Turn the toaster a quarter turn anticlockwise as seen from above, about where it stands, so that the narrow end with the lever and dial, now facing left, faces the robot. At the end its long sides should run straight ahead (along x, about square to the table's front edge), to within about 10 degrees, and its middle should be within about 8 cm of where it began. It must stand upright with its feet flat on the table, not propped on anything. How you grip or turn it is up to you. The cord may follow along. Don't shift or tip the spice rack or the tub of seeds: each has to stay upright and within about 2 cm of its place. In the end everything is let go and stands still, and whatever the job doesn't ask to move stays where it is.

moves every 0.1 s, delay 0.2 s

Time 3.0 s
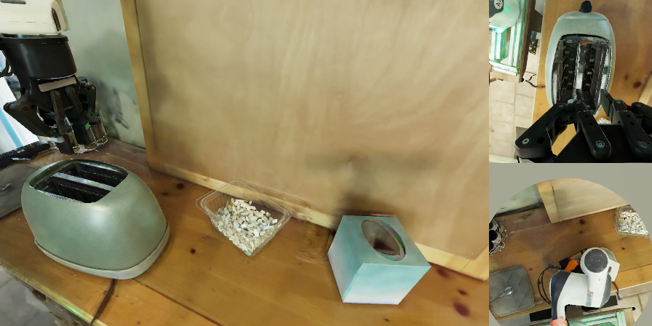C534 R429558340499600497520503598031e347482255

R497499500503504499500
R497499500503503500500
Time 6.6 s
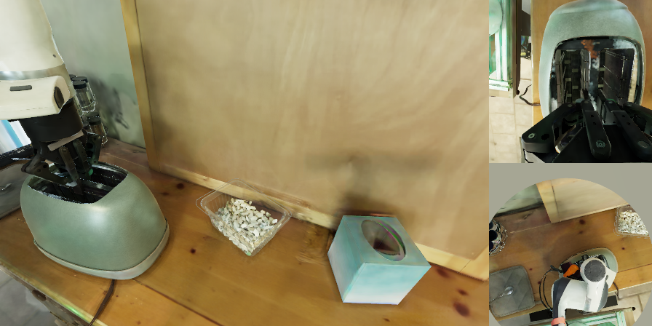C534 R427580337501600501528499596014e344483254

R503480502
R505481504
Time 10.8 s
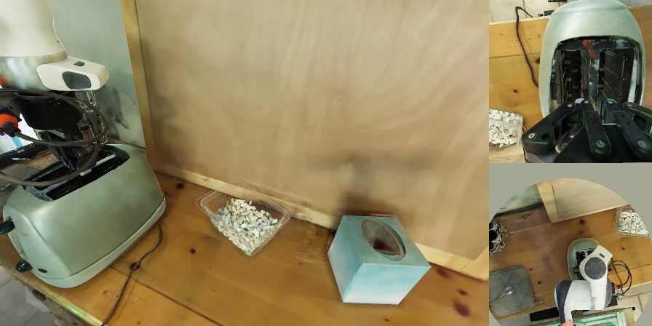C534 R428576339500600501411499546014e356483245

R508506510499497500490
R507507510
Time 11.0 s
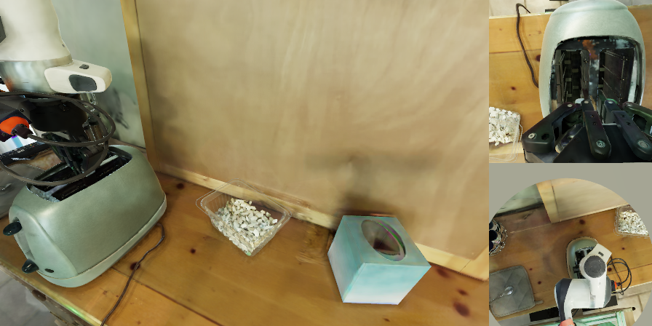C534 R429577340500600500410499544014e357483247

R507507509
R506505509
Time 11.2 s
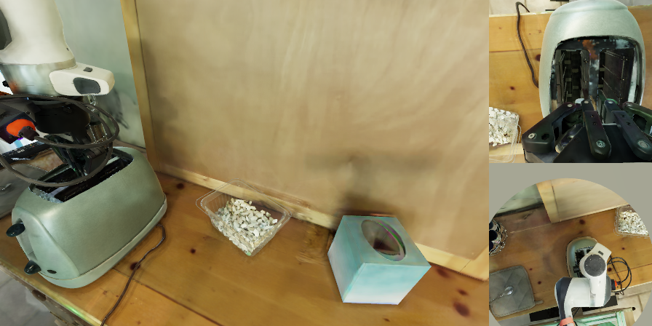C534 R429578340499600500410499543014e358482247

R505503508
R504502507
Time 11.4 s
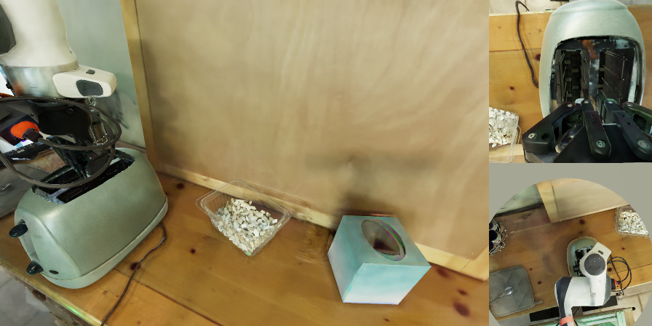C534 R429579340499600500410499543014e358482248

R504501507
R504501507
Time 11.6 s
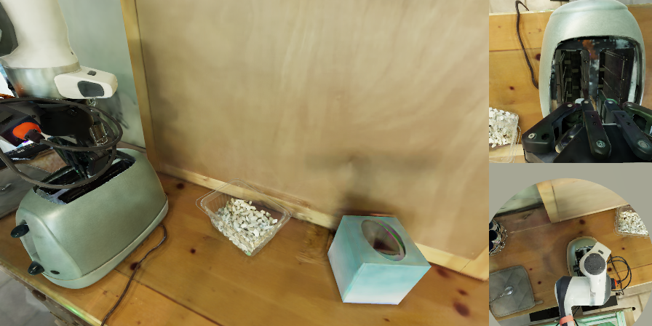C534 R429579341499600500410499543014e358482249

R504501507
R504501507
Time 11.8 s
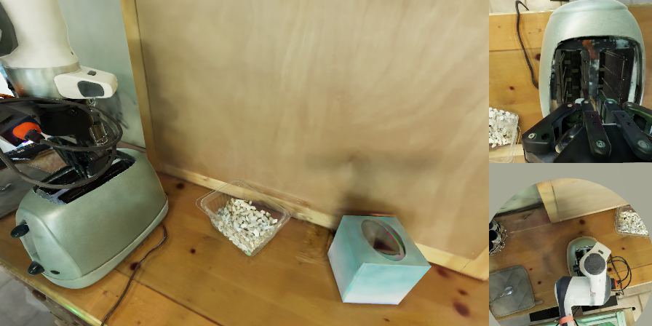C534 R429579341499600500410499543014e358482249

R504501505
R503500504
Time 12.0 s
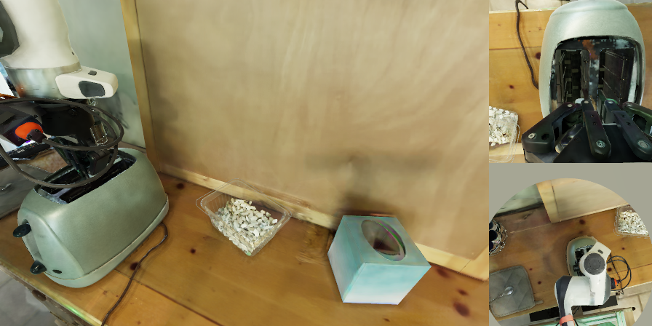C534 R430579341499600500409500542014e359482249

R502500502
hold
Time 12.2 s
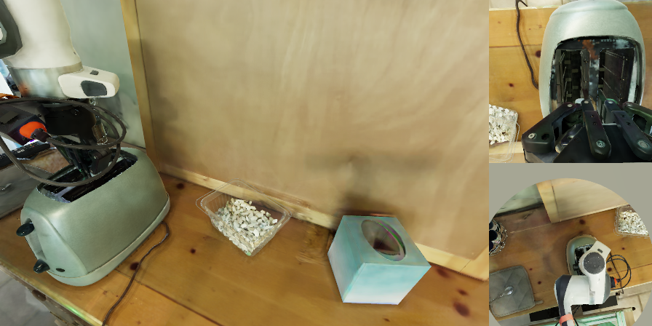C534 R430580342500600500409500542014e359481250

hold
hold
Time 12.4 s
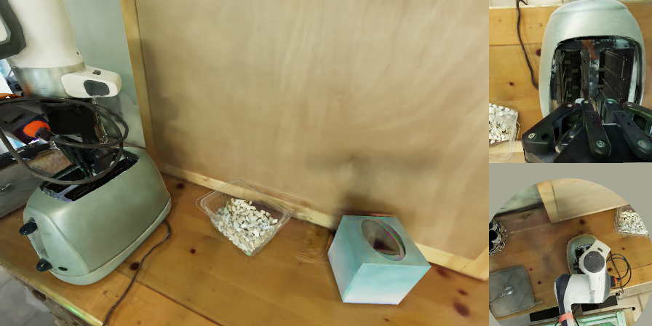C534 R431580342500600500409500541014e360481251

R498500499
R498500499
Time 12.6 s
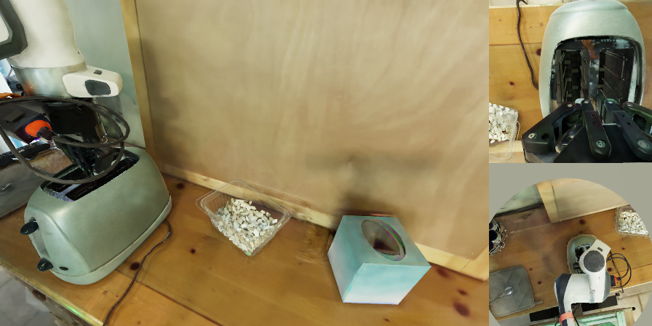C534 R431579343500600500409500541014e360481251

R498500499
R498500499
R498500499
R498500499
R498501499500500500517
R498502499500500500517
R498501499500500500516
